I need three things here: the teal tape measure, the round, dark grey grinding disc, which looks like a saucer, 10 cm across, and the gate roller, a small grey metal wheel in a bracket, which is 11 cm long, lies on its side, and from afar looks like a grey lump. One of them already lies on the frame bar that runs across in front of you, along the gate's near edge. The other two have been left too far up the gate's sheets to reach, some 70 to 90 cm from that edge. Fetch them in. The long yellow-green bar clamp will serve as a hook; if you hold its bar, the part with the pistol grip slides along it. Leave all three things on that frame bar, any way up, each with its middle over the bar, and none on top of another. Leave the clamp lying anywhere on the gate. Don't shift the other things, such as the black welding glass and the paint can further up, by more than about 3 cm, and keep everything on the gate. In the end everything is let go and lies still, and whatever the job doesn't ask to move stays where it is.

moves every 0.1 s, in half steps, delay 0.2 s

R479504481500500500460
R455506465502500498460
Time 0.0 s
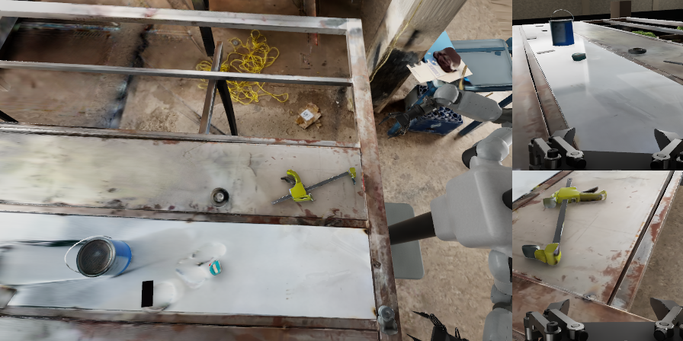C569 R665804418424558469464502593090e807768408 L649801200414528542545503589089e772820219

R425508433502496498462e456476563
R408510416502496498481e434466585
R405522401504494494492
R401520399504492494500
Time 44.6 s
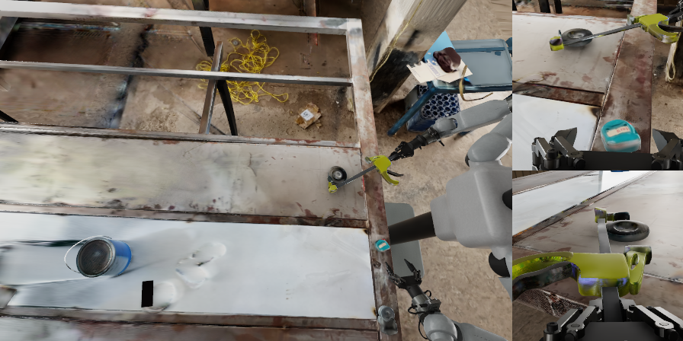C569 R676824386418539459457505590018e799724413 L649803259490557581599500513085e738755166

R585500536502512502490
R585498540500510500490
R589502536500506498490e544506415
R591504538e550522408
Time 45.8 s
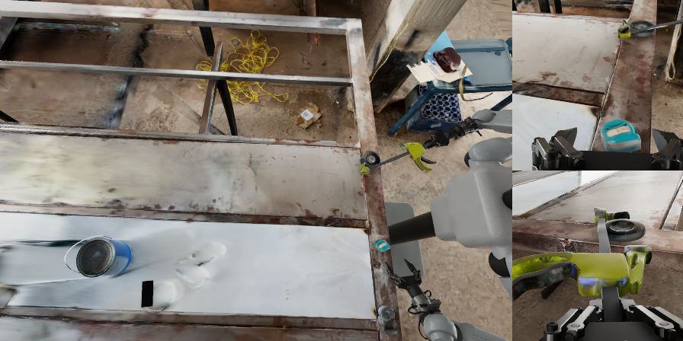C569 R725824404415540467466504594018e818725375 L649803259490557581599500513085e738755166

hold
hold
hold
hold
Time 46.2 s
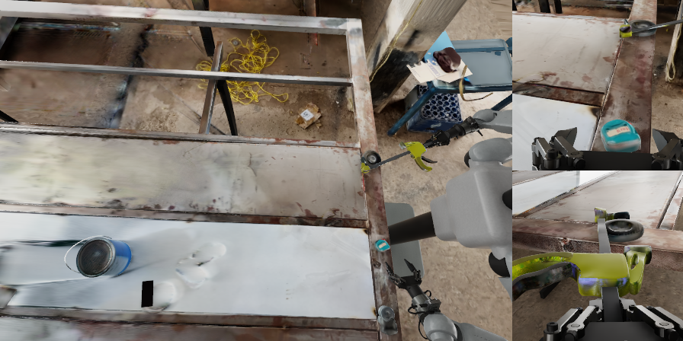C569 R725824404415540467466504594018e818726374 L649803259490557581599500513085e738755166

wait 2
R481490485
R460478471
R433472465502496504490e503504484
R417476466506492506490e506518500
R394480469507490508490
R379484464502486506490
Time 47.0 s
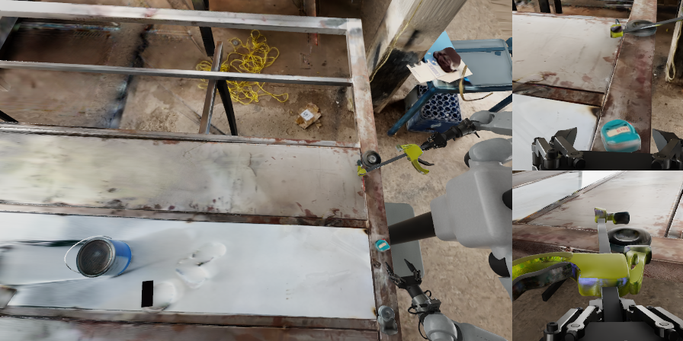C569 R716821399415540466465504593018e819726373 L649803259490557581599500513085e738755166

R369488459500484506490
R365490457500484506490
R362492454498486506490
R362492448498488506490
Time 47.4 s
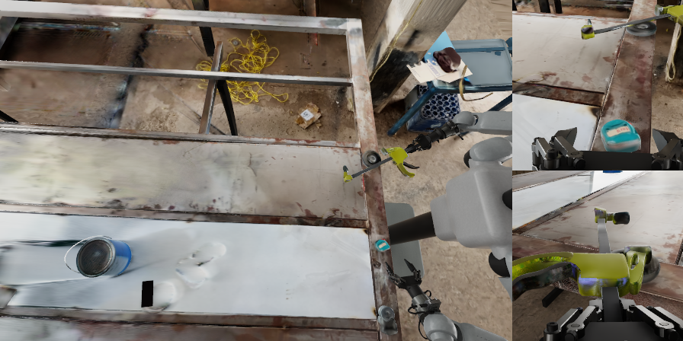C569 R693820394416539462459501591018e817733385 L649803259490557581599500513085e738755166

R365492439500492506490
R369492431500494506490
R372492421498496506490e427590605
R376492415498498506490e407592605
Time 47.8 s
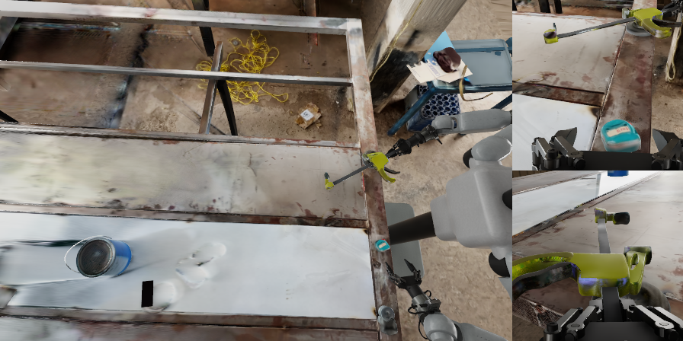C569 R667821387417539460457501590018e809746406 L649803259490557581599500513085e738755166

R375488411499500508490
R377488408496500506490
R379490408498500506490
R379492408500498506490
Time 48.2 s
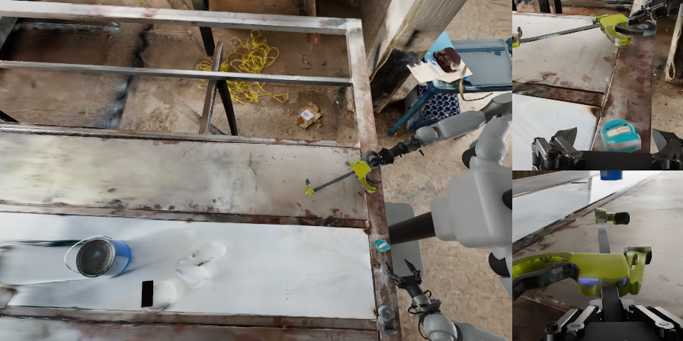C569 R643822375415537464461501592018e789761426 L649803259490557581599500513085e738755166

R394504419500498506490
R409516430505496508490
R432534447508496505490
R440550450508496503490e246410458
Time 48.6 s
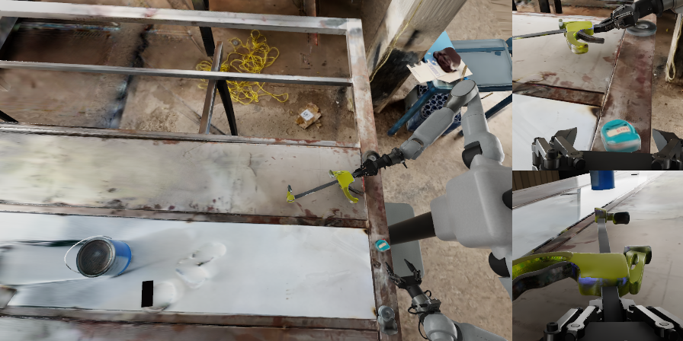C569 R621823362412533467466504594018e747759444 L649803259490557581599500513085e738755166

R452558445506494500490
R468548450502494500490
R482522475
R491504487e490512497
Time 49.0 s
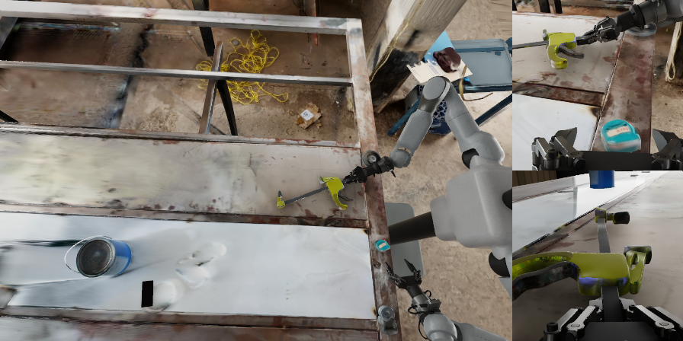C569 R610831356411533469467501594018e705743440 L649803259490557581599500513085e738755166

R499500492e506510504
hold
hold
hold
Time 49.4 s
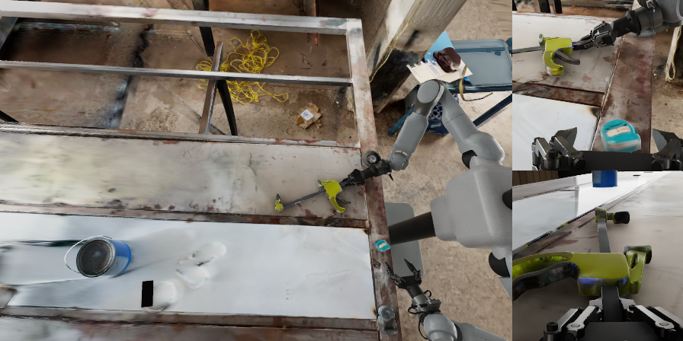C569 R608833354411532468467501594018e700745439 L649803259490557581599500513085e738755166

hold
hold
hold
hold
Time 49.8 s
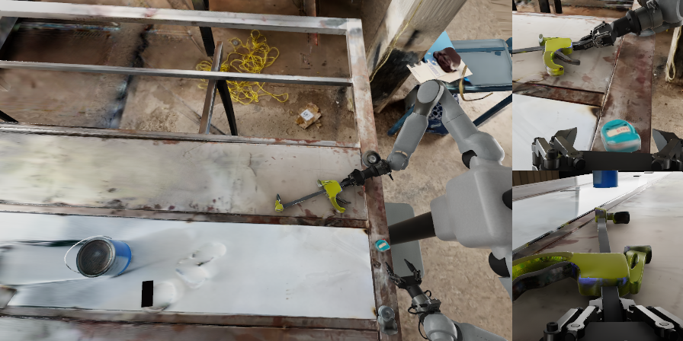C569 R608833354411532468466500594018e700745439 L649803259490557581599500513085e738755166

hold
R498498500500500500533
R498498500500500500533
R500500502500500500528
R502504504500500500510
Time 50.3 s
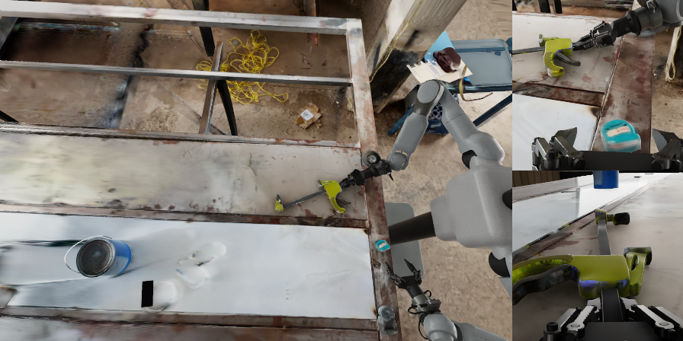C569 R608832353411532468466500594030e700745439 L649803259490557581599500513085e738755166

R502504502
R502506502
R502506502
R502504502
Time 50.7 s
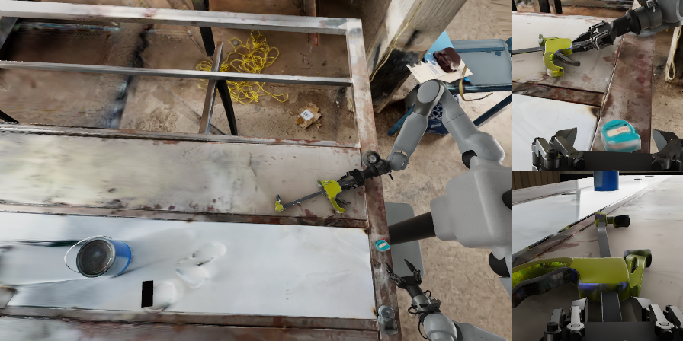C569 R608832353411531467466500594049e701745439 L649803259490557581599500513085e738755166

R506482502502500498500
R512458503502500496500
R511420515500500496500
R508402528500502496500
R488394557500504500500
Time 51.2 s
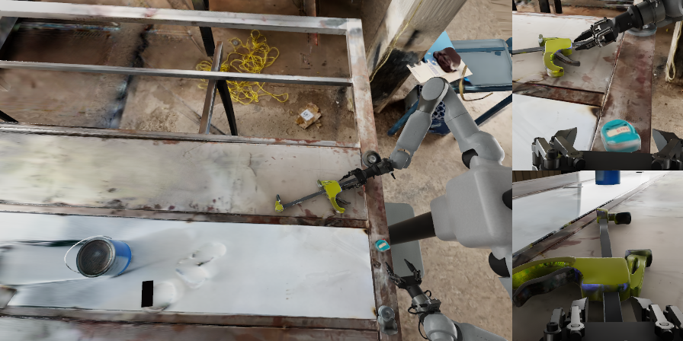C569 R610829354413536467465500594049e709745441 L649803259490557581599500513085e738755166

R475398576498506500500e682598517
R464406591496510502500
R464414593496508504500
R473438574498506502500
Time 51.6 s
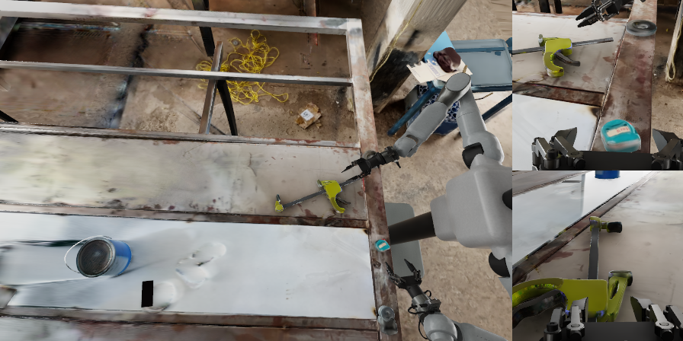C569 R609812365415541468464499593049e739754446 L649803259490557581599500513085e738755166

R476448558498506502500
R488468529
R491482513e508514497
R498492502
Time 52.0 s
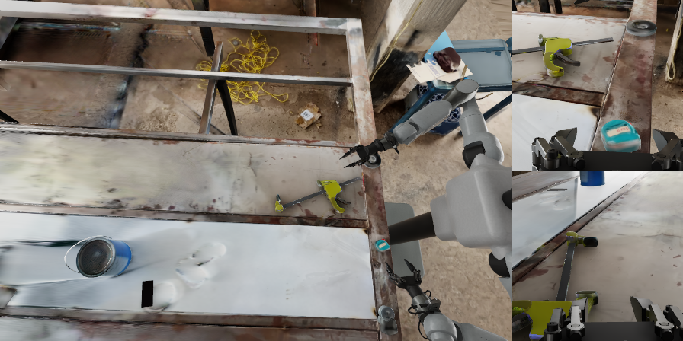C569 R606804375414542469467500594049e749763445 L649803259490557581599500513085e738755166

R498494502
R498494502
hold
hold
